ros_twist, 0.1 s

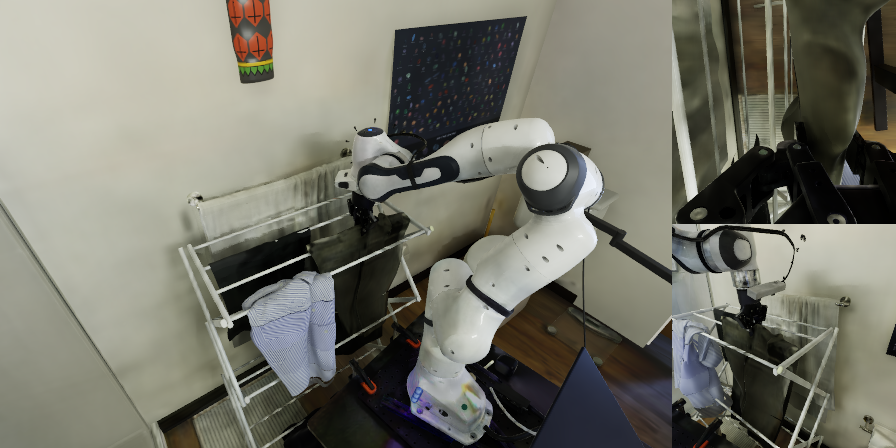R 413 -154 260, 7 -3 -100, -97 22 -8, 27. Camera -177 556 964, 56 -57 -60, -71 -70 0

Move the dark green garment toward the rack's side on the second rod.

twist: {linear: {x: 0.002, y: -0.001, z: -0.022}, angular: {x: 0.01, y: 0.04, z: -0.01}}
gripper: {position: 0.000}
